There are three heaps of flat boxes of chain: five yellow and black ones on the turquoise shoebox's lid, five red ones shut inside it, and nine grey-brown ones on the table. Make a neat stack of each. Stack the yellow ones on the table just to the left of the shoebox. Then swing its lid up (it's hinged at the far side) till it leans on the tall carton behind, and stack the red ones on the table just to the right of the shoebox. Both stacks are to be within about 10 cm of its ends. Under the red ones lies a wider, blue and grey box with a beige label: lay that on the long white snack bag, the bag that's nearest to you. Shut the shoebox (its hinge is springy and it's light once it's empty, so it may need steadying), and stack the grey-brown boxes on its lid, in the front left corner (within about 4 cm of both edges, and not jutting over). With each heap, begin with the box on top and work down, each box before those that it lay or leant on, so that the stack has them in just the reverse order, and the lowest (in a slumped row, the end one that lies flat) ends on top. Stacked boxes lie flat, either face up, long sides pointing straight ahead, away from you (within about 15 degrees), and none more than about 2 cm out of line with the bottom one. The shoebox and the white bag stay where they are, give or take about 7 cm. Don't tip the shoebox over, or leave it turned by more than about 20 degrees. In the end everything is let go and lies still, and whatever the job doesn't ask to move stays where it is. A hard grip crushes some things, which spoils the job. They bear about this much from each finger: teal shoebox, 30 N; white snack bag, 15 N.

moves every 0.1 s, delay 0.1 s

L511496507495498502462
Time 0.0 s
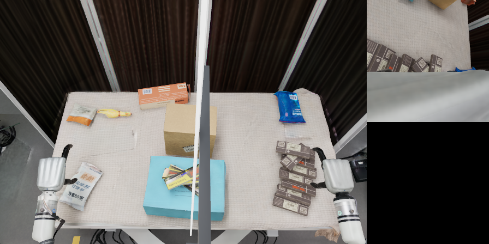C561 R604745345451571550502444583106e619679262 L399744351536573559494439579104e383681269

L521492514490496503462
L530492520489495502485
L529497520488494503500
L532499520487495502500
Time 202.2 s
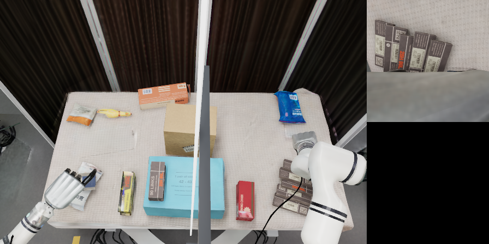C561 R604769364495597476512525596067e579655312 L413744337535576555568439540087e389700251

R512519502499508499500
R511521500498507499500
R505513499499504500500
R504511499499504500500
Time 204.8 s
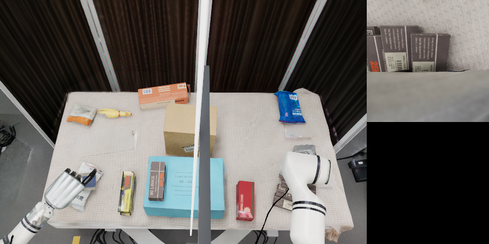C561 R609790363492596475529527592047e572675318 L413744337535576555568439540087e389700251

R500482500
R500464500
R501448504502494500490
R500443503502488501490
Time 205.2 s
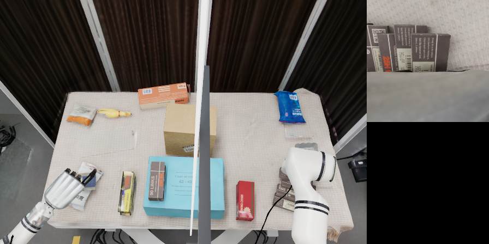C561 R608779362493596474526527593047e574664315 L413744337535576555568439540087e389700251

R492443501503486502490
R483445502504485502490
R476457500503486502490
R475467500503488501490
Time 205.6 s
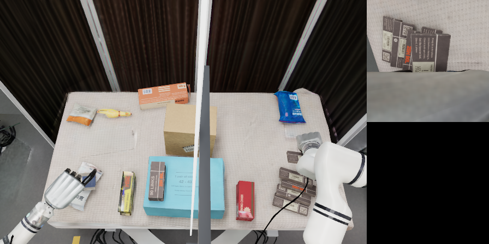C561 R603759362495597476506524597047e581647307 L413744337535576555568439540087e389700251

R471476498502489501490
R469479499502489501490
R467482500502489501490
R465485499502489501490
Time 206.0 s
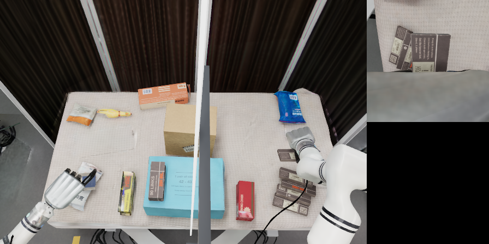C561 R591751360498597477491523597047e581638302 L413744337535576555568439540087e389700251

R463489498502489501490
R463491498502489501490
R476494499502493501490
R475495500502493501490
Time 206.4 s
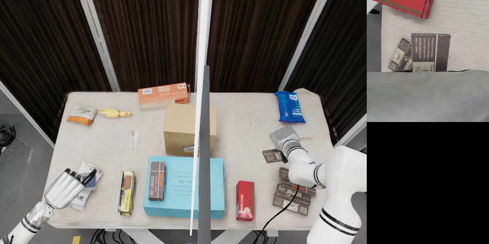C561 R578748359499598479477521595047e579635300 L413744337535576555568439540087e389700251

R469496499502491501490
R461496498502488501490
R463497496502489501490
R462498497502489501490
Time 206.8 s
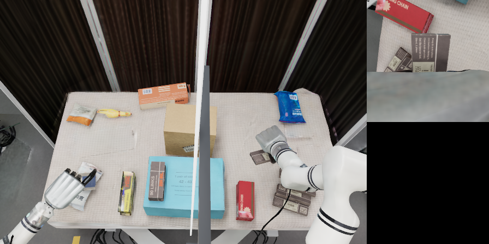C561 R565747358500598481465518592047e577635301 L413744337535576555568439540087e389700251

R462499497502489501490
R462499496502488501490
R462500495502488501490
R462500495502489501490
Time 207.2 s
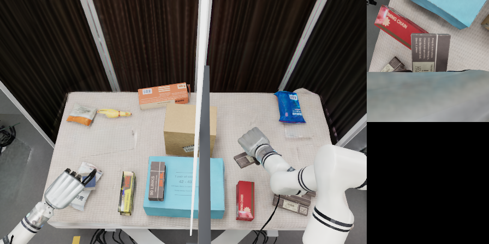C561 R550747357502599483451516586047e573636303 L413744337535576555568439540087e389700251

R462499495502488502490
R462499494502488502490
R463499494502488501490
R462500493502487501490
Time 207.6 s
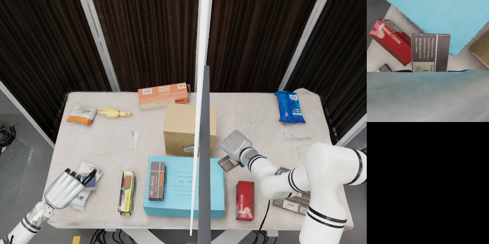C561 R536747354503599486438513577047e570637305 L413744337535576555568439540087e389700251

R462499493502486502490
R468499494502488501490
R469499494502488501490
R465500493502487501490
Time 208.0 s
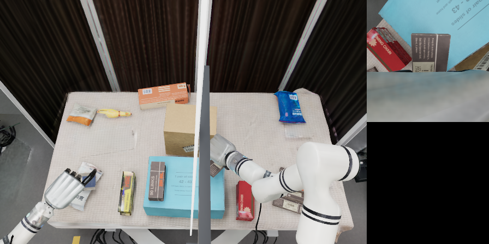C561 R523747352503599489425510566047e566639308 L413744337535576555568439540087e389700251

R462499492502486502490
R462500491502486502490
R463500491502487501490
R463500490502487501490
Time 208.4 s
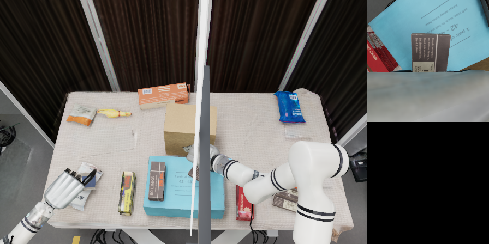C561 R508747349503600492414507551047e563641310 L413744337535576555568439540087e389700251

R463499490502486502490
R463500491502486502490
R464500491502487501490
R463500491502487501490
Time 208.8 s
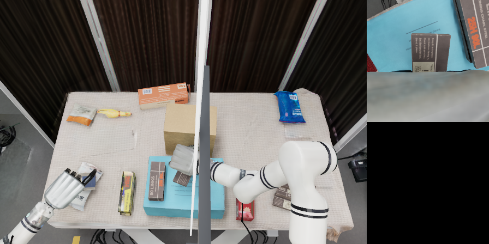C561 R494747345503600495406504535047e559644312 L413744337535576555568439540087e389700251

R462500490502486502490
R463500491502486502490
R466501491501487501490
R471501493501489501490
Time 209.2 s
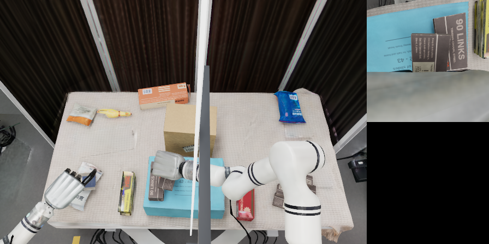C561 R480747342501600498401502516047e555648314 L413744337535576555568439540087e389700251

R477501494501492501490
R484505496501494501490
R488508497501494501490
R491509497500495500490
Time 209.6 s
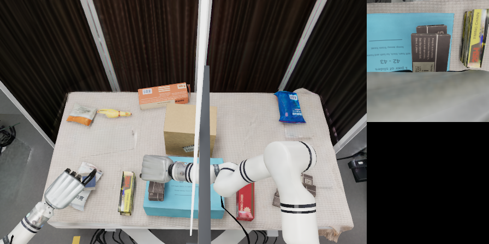C561 R472749340500600500400500506047e554652316 L413744337535576555568439540087e389700251

R494506498
R497505499
R499506500
R500507501
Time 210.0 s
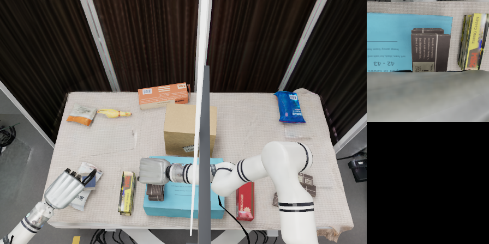C561 R471752340501600499400501504047e553656317 L413744337535576555568439540087e389700251

R499507501
R499507501
R499505501
R501503500
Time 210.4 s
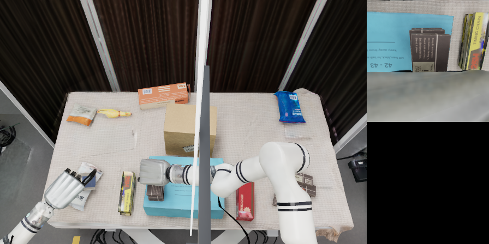C561 R471754340500600499400500504047e553658318 L413744337535576555568439540087e389700251

hold
hold
hold
R501501500500500500524
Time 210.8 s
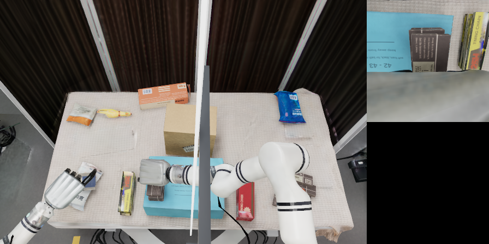C561 R471754340500600500400500504047e553658318 L413744337535576555568439540087e389700251

R501501500500500500524
R501501500500500500515
R499500499500499500505
hold
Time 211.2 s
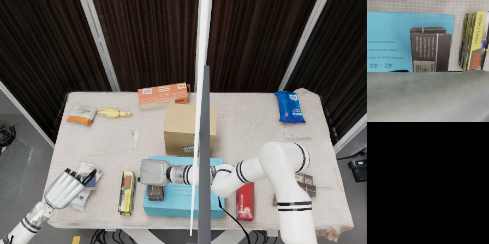C561 R471755340500600500400500504060e553658318 L413744337535576555568439540088e389700251

hold
hold
R502486501500502500510
R504472501500503500510
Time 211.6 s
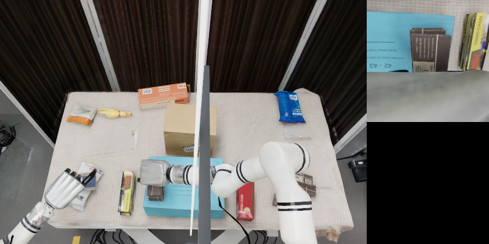C561 R471754340500600499400500504061e553657317 L413744337535576555568439540088e389700251

R516476505500506500507
R529489507499508499500
R537498508499510498500
R536498509500510499500
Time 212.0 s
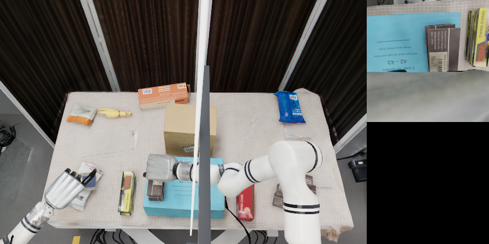C561 R481747342501600498401502515066e558649314 L413744337535576555568439540088e389700251

R536499509499510499500
R537499509499510499500
R537499509499511499500
R536499508499511499500
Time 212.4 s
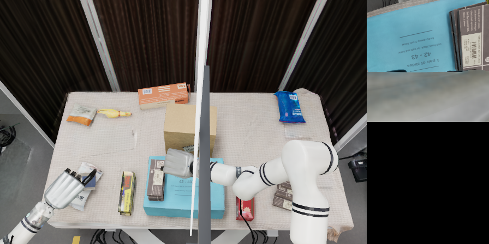C561 R495747344502600496404503529066e564645312 L413744337535576555568439540088e389700251

R536499509499510499500
R537499509499510499500
R537499508499510500500
R536499508499510500500
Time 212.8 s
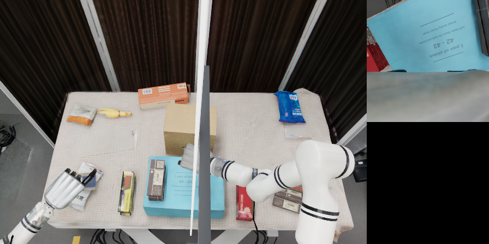C561 R508747347503600494409505540066e569643310 L413744337535576555568439540088e389700251

R537499508499510499500
R536499507499510499500
R536499507499510499500
R537499507499510499500
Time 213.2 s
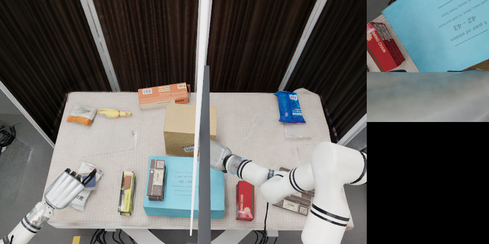C561 R524747350503600491416507554066e577641306 L413744337535576555568439540088e389700251

R537499506499511499500
R537500505498511499500
R536500505498512499500
R538499506498513498500
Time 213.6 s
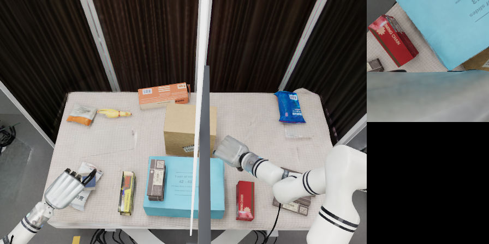C561 R539747352502599489426509566066e581639302 L413744337535576555568439540088e389700251

R537499505498514498500
R537499504498514498500
R537500503498514499500
R536500503498514499500
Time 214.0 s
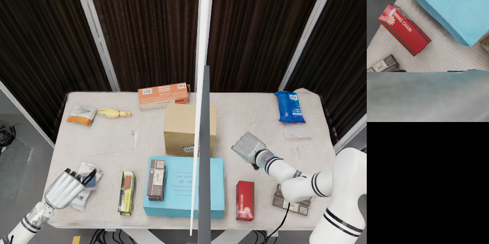C561 R551747354502599485438513578066e583637300 L413744337535576555568439540088e389700251

R537500503498514498500
R537500503498514498500
R536501503499514499500
R536502502499514499500
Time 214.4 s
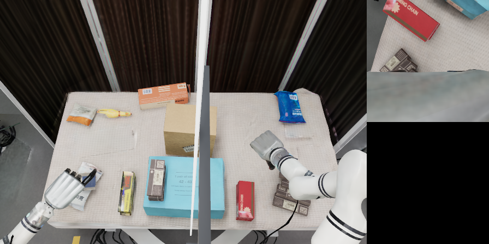C561 R566748354501598482455516588066e584636298 L413744337535576555568439540088e389700251

R537504502498514498500
R537506503498514498500
R534510502498513499500
R534513501498513499500
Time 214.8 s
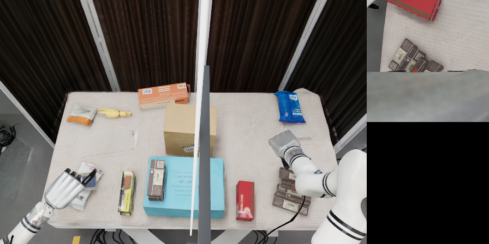C561 R582750355498598480476519595066e584637299 L413744337535576555568439540088e389700251

R533516501498514498500
R531519501498514498500
R527523502498513499500
R526525502498513499500
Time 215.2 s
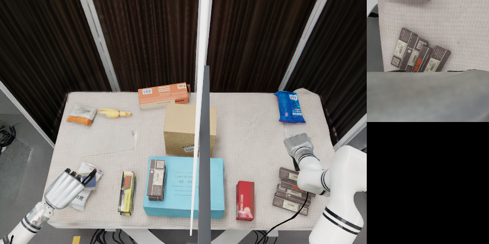C561 R595757356496597478495522597067e583643304 L413744337535576555568439540088e389700251

R522529500497514498500
R518532500498514498500
R511531501498512499500
R507527501498510499500
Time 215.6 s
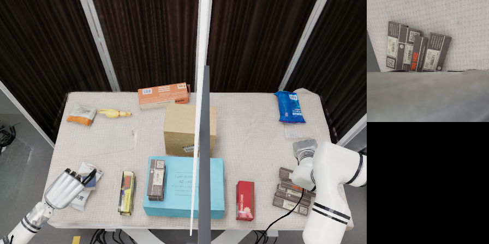C561 R603769356494597476515525596067e579652311 L413744337535576555568439540088e389700251

R505522500498508499500
R501513500499504500500
R500510500500503500500
R501511501500504500500
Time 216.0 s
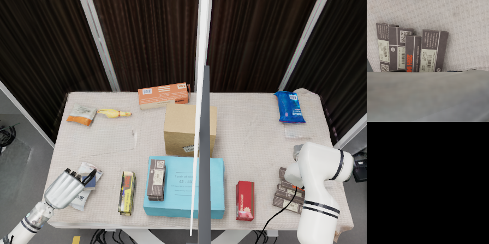C561 R604775356492597475522526594067e576659314 L413744337535576555568439540088e389700251

R500512500499504499500
R500510500499503499500
R499508500499502500500
R500507500500502500500
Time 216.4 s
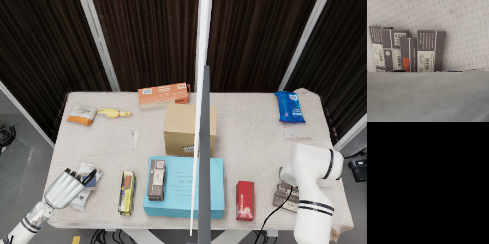C561 R604780356491596475528527592067e573663317 L413744337535576555568439540088e389700251

R501507500500503500500
R501508500499503499500
R500505500
R498502501
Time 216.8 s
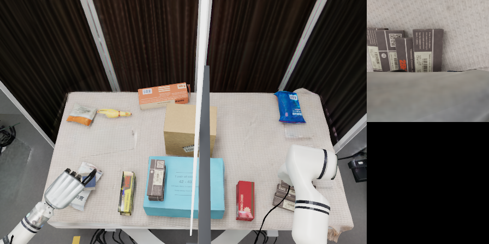C561 R604782356491596474532527591067e571665317 L413744337535576555568439540088e389700251

hold
hold
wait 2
R499508498
R498517496
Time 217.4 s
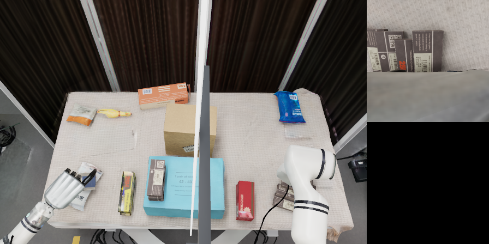C561 R604783356492596475531527591067e571667318 L413744337535576555568439540088e389700251

R498522493
R498521494
R500513496501500501460
R500505498501500501460
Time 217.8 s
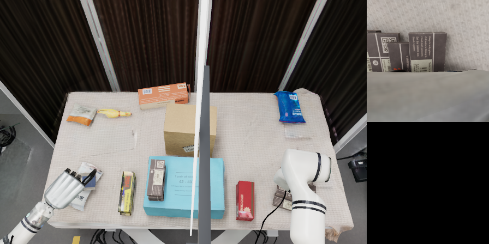C561 R604790354491596474531527591058e571673318 L413744337535576555568439540088e389700251

R501501499500500500481
R500500500500500500486
R500500500500500500486
R500500500500500500486
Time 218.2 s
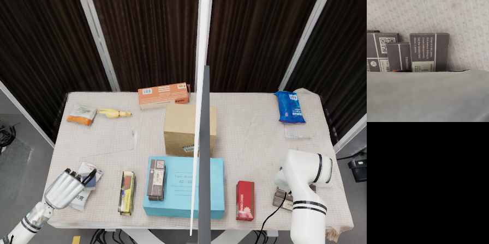C561 R604790354491596475531527591047e572671318 L413744337535576555568439540088e389700251

R500482500
R500464500
R501447504502495500490
R501442503502489501490
R499438502503486501490
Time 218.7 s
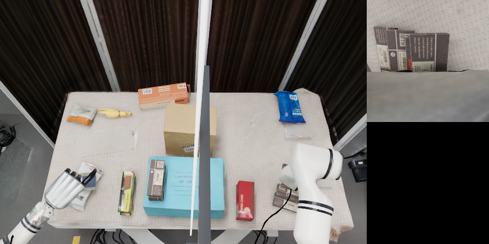C561 R603774353492596474523527593047e575657313 L413744337535576555568439540088e389700251

R497436503504485501490
R491437502504484502490
R487438501503484502490
R481441500503485502490
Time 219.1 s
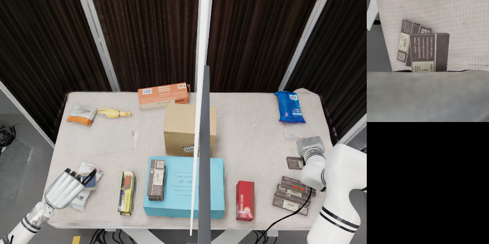C561 R600750353496597475501525597047e582636298 L413744337535576555568439540088e389700251

R476443500504485502490
R471448499504485502490
R467452499503485502490
R461459498503485502490
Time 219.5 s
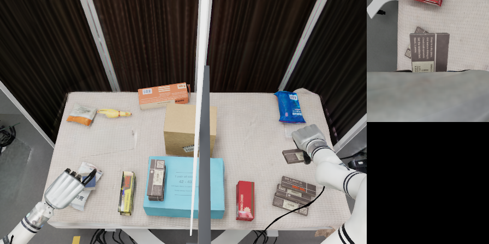C561 R589730352498598478480521596047e585624280 L413744337535576555568439540088e389700251

R457462497503485501490
R459472496503487501490
R463479497503490502490
R467483497502490502490
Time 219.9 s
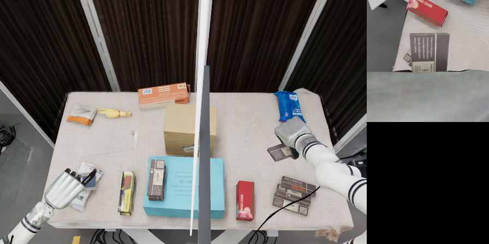C561 R573718350500598481463518591047e584619269 L413744337535576555568439540088e389700251

R466485497502490501490
R465487497502490501490
R464489496501490501490
R464491497502490501490
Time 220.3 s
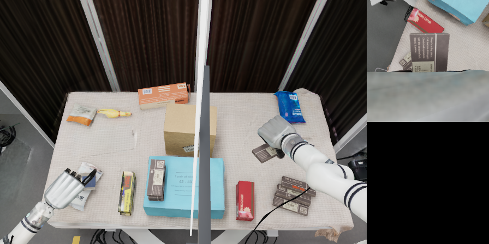C561 R560713349502599483450515585047e582618266 L413744337535576555568439540088e389700251

R462493497502490501490
R463494496502490501490
R463495497502490501490
R462497497502490502490
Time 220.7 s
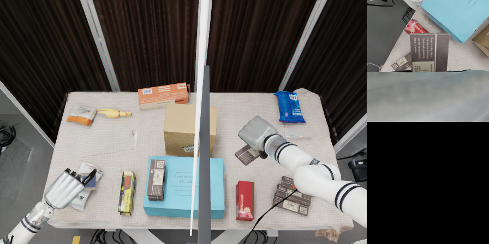C561 R545711347502599485439513578047e580617267 L413744337535576555568439540088e389700251

R462498497502490501490
R464499496502490501490
R462499496502490501490
R463500497502490501490
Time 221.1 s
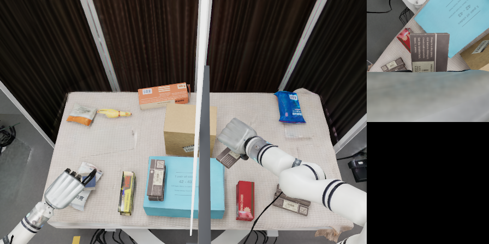C561 R531711346503599488428510569047e578617271 L413744337535576555568439540088e389700251

R463501497502490501490
R463501497502490502490
R463501497502490502490
R463502497502490501490
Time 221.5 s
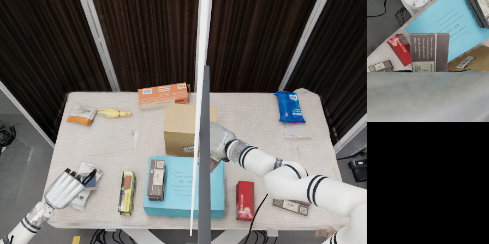C561 R516712344503599490419508558047e573618278 L413744337535576555568439540088e389700251

R463503497502490501490
R463504497502490501490
R463506497502491501490
R463507497501491502490
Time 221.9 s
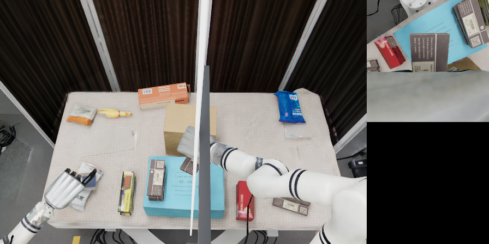C561 R502714343503600493412506547047e568620285 L413744337535576555568439540088e389700251

R462507496501490502490
R464510497502490502490
R465514496502490501490
R466515496502490501490
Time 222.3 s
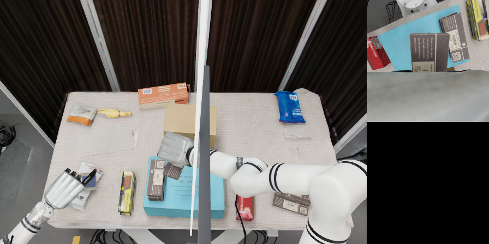C561 R488719341503600495406504534047e561624294 L413744337535576555568439540088e389700251

R469518497502490501490
R471522498501490502490
R473524498501491502490
R478527498501491502490
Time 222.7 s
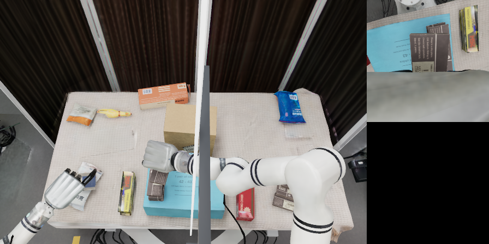C561 R477726340502600497403503523047e556631302 L413744337535576555568439540088e389700251

R482531498501490501490
R491522499501494501490
R495520500501495501490
R496521501501494502490
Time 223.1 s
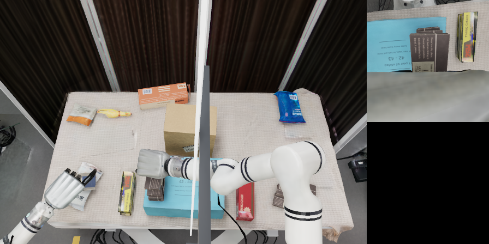C561 R471737340501600499401501511047e554643311 L413744337535576555568439540088e389700251

R498523500501494501490
R499519500500496501490
R499514501
R499512501500499500490
